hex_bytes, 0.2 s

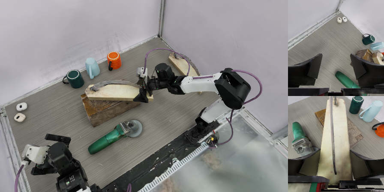R -41 819 558, -94 34 4, 4 1 100, 84. L -375 764 239, -81 36 46, 32 -39 86, 88. Camera 969, 0 84 55, 100 0 0

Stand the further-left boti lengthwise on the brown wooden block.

81A822921A8B7C97D44C7800800800800800800000
